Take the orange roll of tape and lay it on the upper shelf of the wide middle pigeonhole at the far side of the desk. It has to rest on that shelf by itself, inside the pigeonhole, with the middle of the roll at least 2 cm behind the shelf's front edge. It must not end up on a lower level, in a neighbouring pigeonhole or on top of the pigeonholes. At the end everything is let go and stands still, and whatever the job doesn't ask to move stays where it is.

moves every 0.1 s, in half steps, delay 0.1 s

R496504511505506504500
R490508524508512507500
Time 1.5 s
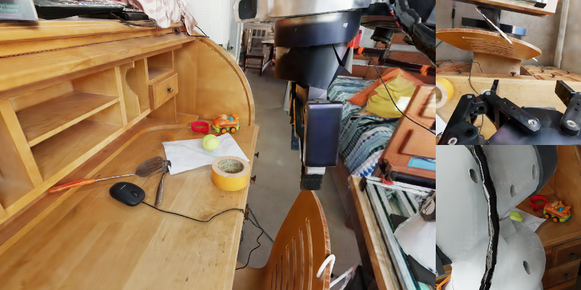C530 R530542311516599494482497402085e633436320

R482516545516522514500
R478524562524530517500
R477528577529536521500
R478528581530538523500
R479526584532540524494
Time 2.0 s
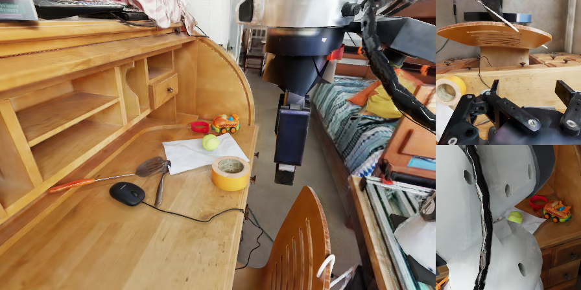C530 R525546319507600503466505406085e632436319

R481524585532542524494
R481522585531542526494
R481522585533540526500
R481522585533540526500
R481524585534540524500
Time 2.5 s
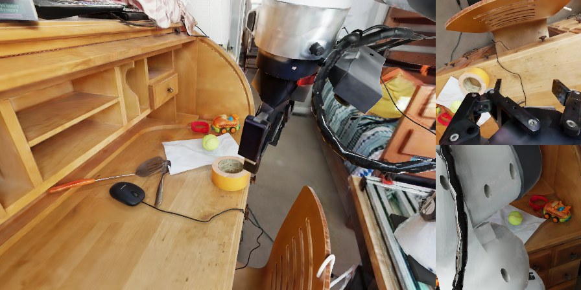C530 R520551332496598518444513418077e631437315

R479526584532540524500
R477530585530540523500
R473536584529540525495
R471540583528540524495
R469544582528540524494
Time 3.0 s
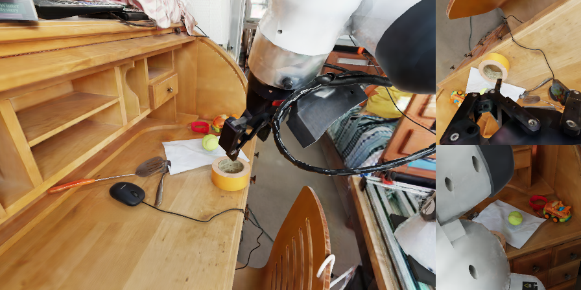C530 R516555347489591539424518438074e625437310

R467548582526540524500
R464550580524538523500
R458550579521538524500
R459540558514528520500
R459542558513526517495
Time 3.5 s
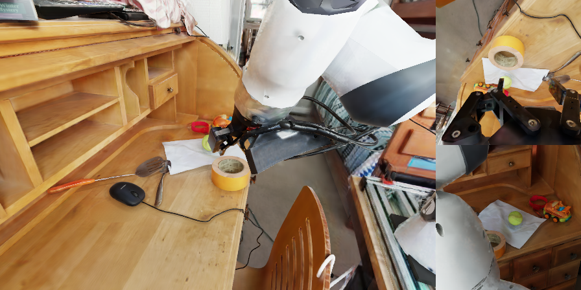C530 R512564363489580558409515461070e609437313

R459544562513528517495
R461544558514526515500
R458554560511528517500
R456558559511526517500
R458560555509524516500
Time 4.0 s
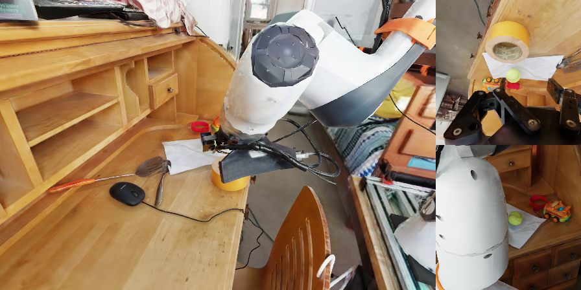C530 R508571374491572569403510477065e596439333

R463554546506520513500
R470548538505518510500
R472538531507514509500
R476528528508512507500
R479522524508510507500
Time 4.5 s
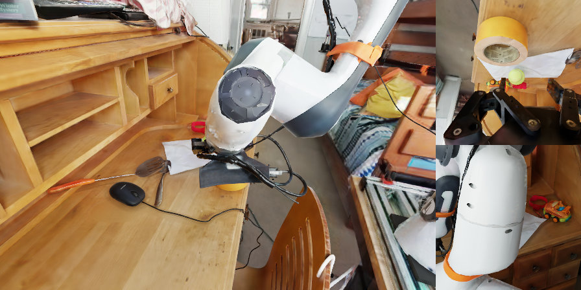C530 R504580382495569573401504489065e587446352

R481516523508508507500
R484514522508506507500
R486512521507506505500
R486512521507506505500
R487510519507506505500
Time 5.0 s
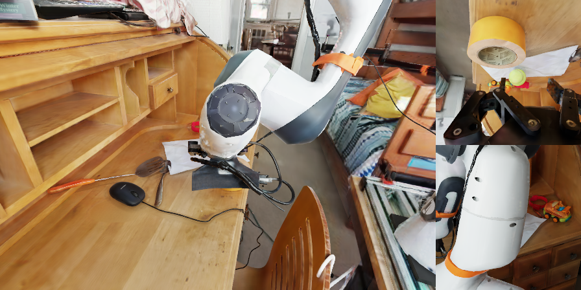C530 R503583386497567575400501494065e582450357

R488506515507504505500
R490504511506502502500
R491500507
R493498508
R493498508
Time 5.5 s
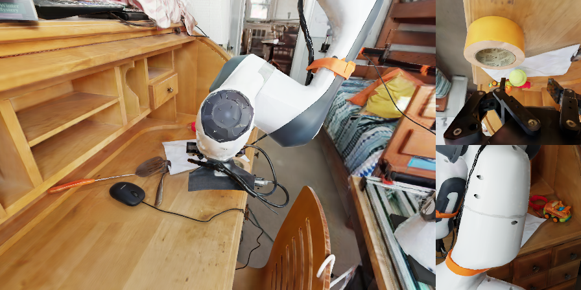C530 R502584387498566575400501496065e581452359

R495498509
R494498504
R497500503
hold
hold
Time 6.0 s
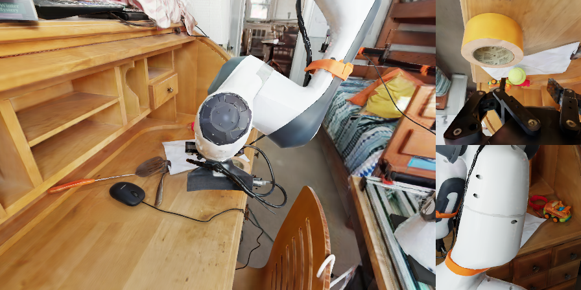C530 R501584388497564577400500496065e580453359

hold
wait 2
R506518508
R509536518
R514556526
R517568529
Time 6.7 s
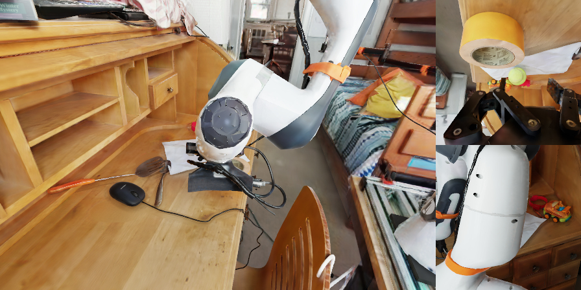C530 R502586389497564577400500496065e579454360

R512568525498500499493
R507562522497500501492
R499548515497500501490
R497538509
R495524502
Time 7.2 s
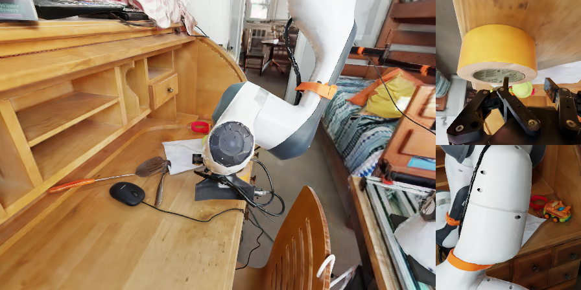C530 R504597395497564577400500496055e576460366

R496514499
R496506499
R498502499
hold
hold
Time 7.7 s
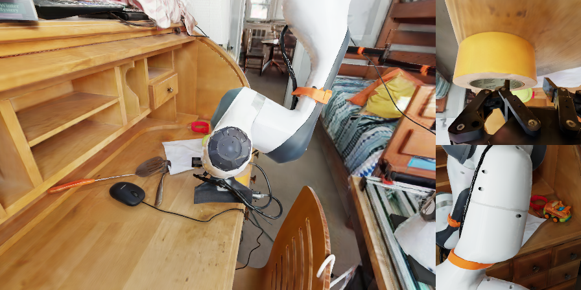C530 R504600395497564577400500496053e574462367

R501500498500500500460
R501500498500500500460
R501500498500500500460
R500500500500500500460
R500500500500500500468
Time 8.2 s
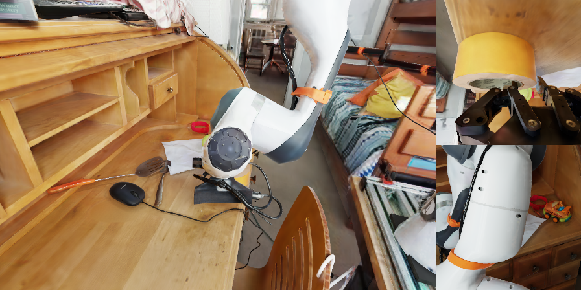C530 R504600395497564577400500496028e574462367

R500500500500500500476
R500500500500500500476
R500500500500500500476
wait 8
R500488500
R500476500
R500444500e532462481
R500412500e549440462
R501368498
R507336498499496497490
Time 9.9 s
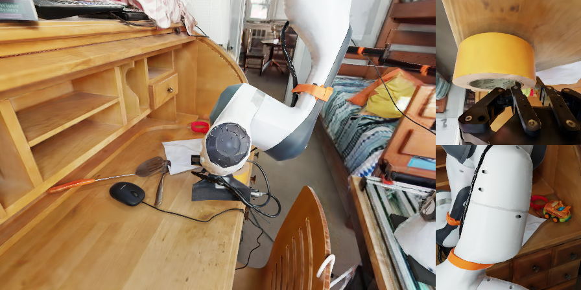C530 R502596395496564577400498497024e576459365

R498322482501482496490
R505360485503482497490
R501366473506474496490
R489388460506464496490
R472392448506454496490
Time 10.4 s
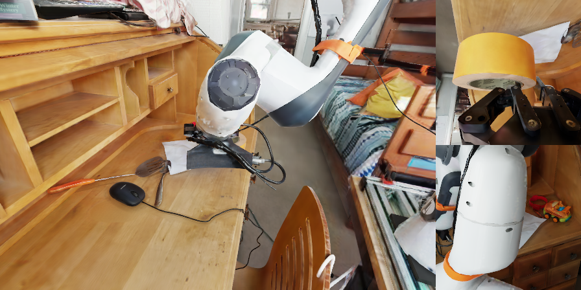C530 R496573391489564576401497488024e587446352

R462404444508450496490
R460414444510448497490
R475436462510460497490
R473444463511458498490
R463450460511454498490
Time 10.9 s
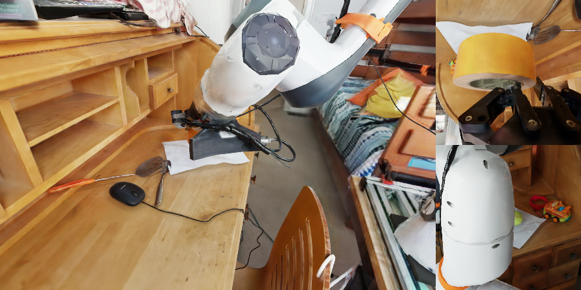C530 R486559380466563570409496459024e594440338

R471458469509462499490
R466456465509460499490
R458452458509456499490
R464456469509464499490
R456450463510460501490
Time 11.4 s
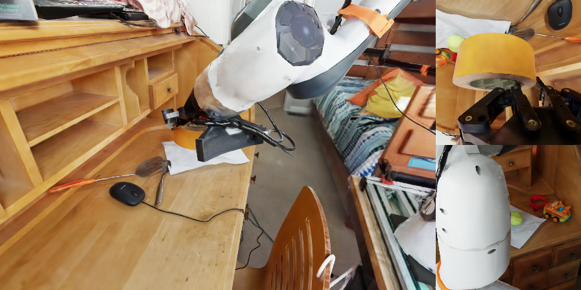C530 R479556372451562561420496440024e596439335

R447448458510454501490
R456454468508462501490
R451452464508462501490
R445450458508456501490
R455456465506464500490
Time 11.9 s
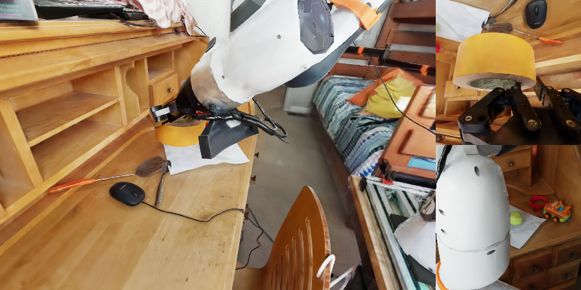C530 R471550364437560550436497423024e596439335

R448456461506460502490
R441458456506456502490
R449464463504462501490
R447466465501464503490
R449466463501466503490
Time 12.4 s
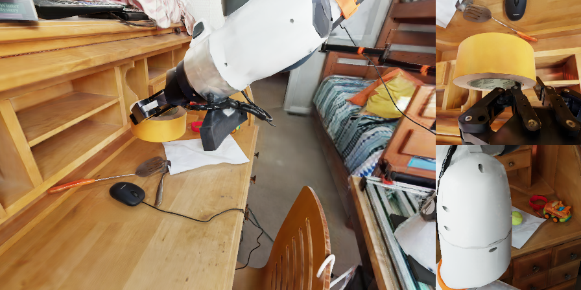C530 R462545355426558535457499410024e595440338

R451466464501468503490
R457468470501472503490
R462470474501476503490
R469470479502478501490e490508516
R472472482502480501490e492506512
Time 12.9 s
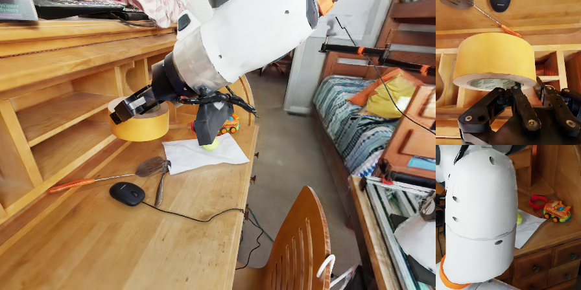C530 R456542350421557524470499405024e592441343

R474472483504482501490
R476472483504482501490
R478472484504484501490
R477474486502484501490
R481476489502486501490
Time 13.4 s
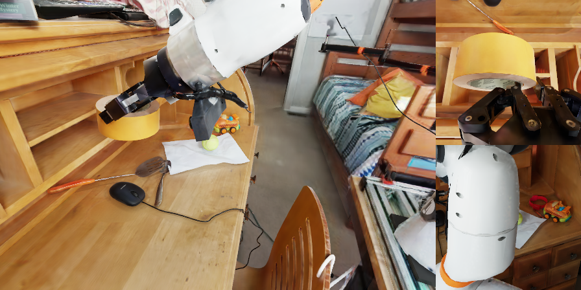C530 R453541347419556518478500402024e591442345

R486478493502488501490
R489480496504492501490
R492480499504494501490
R492480497504494501490
R494478500504494501490
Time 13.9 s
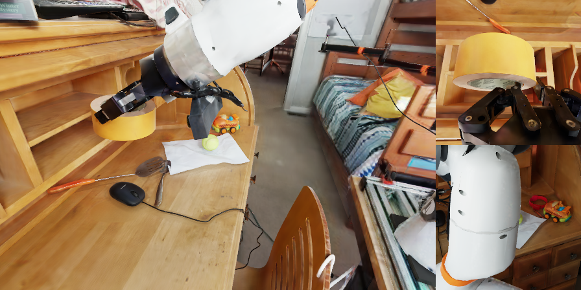C530 R451540346419556515481499402024e590443346

R494480498
R498486499
R499492502
R504496501
R504498501
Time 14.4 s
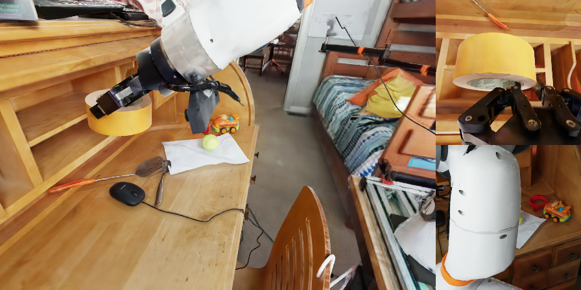C530 R450538346418556514483500401024e590443346

R503498503
R503498503
R503498503
R503498503
R504498501
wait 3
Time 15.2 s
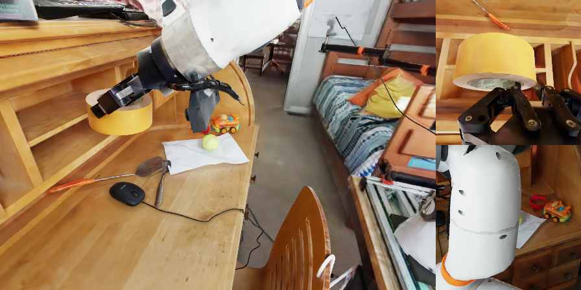C530 R450538346418556514483500401024e590443346

hold
hold
R504504501
R504504501
R502504501
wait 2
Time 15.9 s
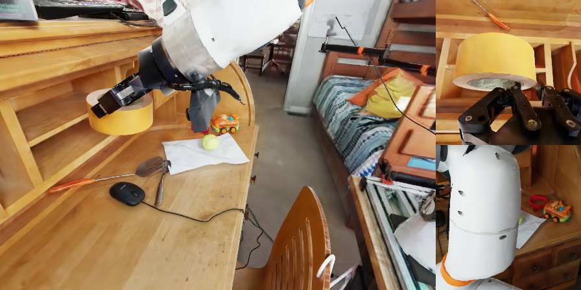C530 R451538346418556514483501401024e590443346

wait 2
R477498507501500509490
R452496515502500518490
R428494519503502522490
R411498520500502523490
R403504517498500518490
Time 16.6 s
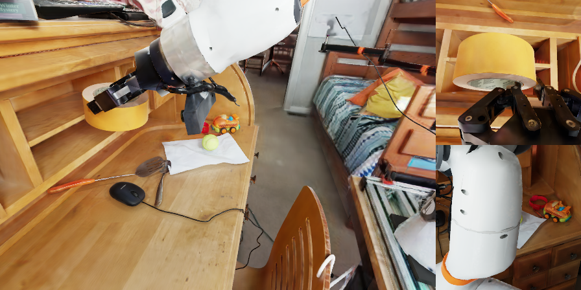C530 R447536348415550517483504402024e589444348

R404510513495498513490
R421514507495498509490
R428518507496498505490
R427510509e451554557
R433514509e454552552
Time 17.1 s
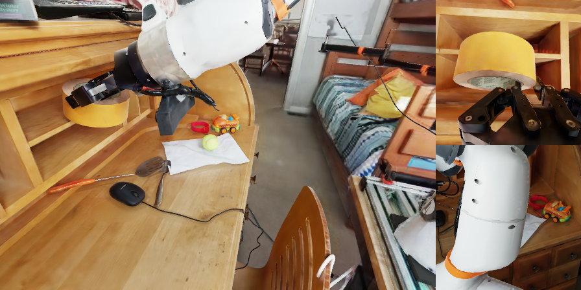C530 R437536351412545517482502402024e584449355

R442514507
R447514505
R453516503
R454516503
R456516504
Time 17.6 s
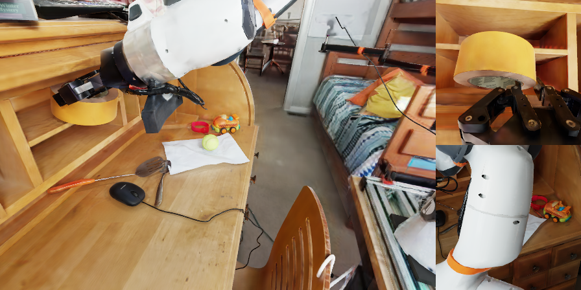C530 R431535352411544516483501401024e580453360

R456518506
R459518507
R465518505
R471518505
R473516503
